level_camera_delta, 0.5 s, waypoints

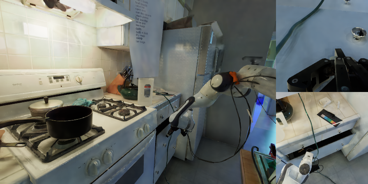R 296 617 1078, -31 89 34, -53 14 -84, 0. Camera 328, 1 21 98, 100 -5 0

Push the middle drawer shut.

R451505537503501505501
